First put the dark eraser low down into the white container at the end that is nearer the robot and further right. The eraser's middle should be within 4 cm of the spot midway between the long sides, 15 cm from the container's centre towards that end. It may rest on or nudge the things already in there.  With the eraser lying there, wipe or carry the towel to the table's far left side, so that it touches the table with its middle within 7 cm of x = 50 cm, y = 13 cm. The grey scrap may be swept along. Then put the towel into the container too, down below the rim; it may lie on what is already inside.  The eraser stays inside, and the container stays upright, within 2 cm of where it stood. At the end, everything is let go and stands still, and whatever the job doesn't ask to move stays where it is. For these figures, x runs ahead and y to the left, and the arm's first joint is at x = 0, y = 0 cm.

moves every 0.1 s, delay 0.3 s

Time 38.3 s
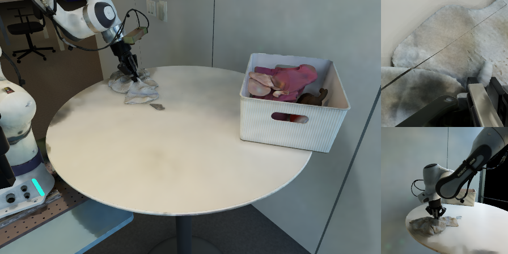C534 R446628530534594492476500403012e381512438

R529428481498498498490
R532433479498498498490
R535437478498498498490
R539442476498498499490
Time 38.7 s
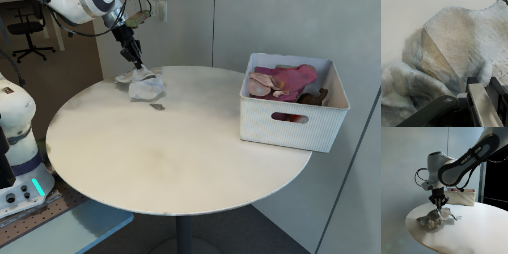C534 R453610526537593493477502403012e376510430

R542445475498498499490
R545448474498498499490
R547450474497498499490
R549454473497498499490
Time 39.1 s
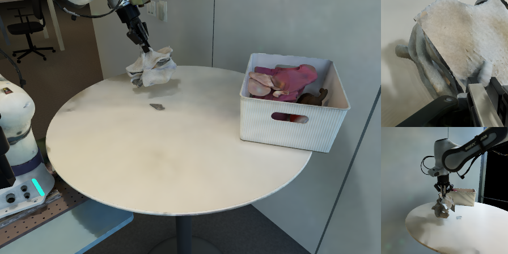C534 R463591518541591493478502403012e373510423

R552456472497498499490
R549463474497498499490
R545469477497498499490
R540475482497498500490
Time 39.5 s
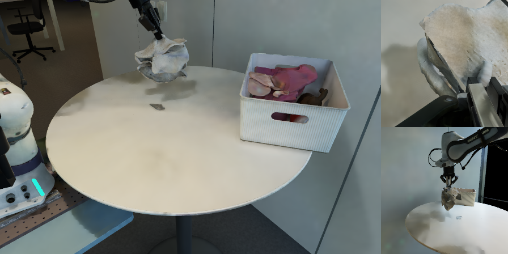C534 R479575507544590493479503402012e372510420

R530483490
R527487493
R524490496498499501490
R524491497
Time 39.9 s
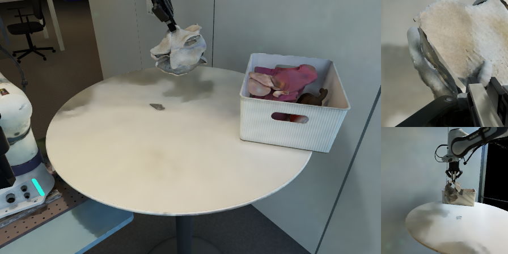C534 R489567499546589493480503402012e373510420

R522492497
R520493499
R518495501498499501490
R516495502
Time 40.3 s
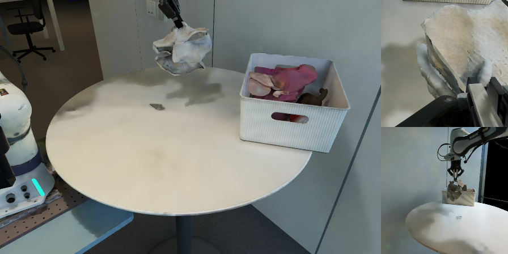C534 R495564495546588493480502402012e375510420

R515496503
R516496502
R516495502
R514497503
